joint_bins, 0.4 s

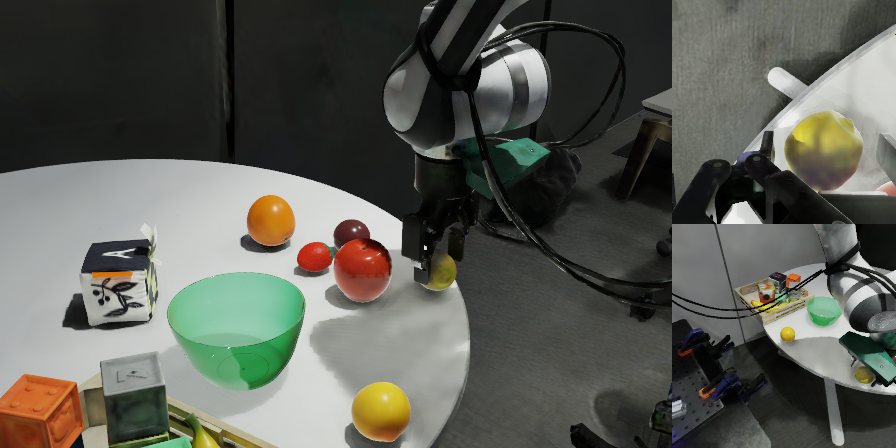R joints -32 44 -1 -106 2 150 -23, 524 -347 32, -1 0 -100, 20 98 0, 77. Camera 197 559 576, 42 -79 -45, -88 -47 0

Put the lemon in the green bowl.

128 128 128 128 128 128 128 220
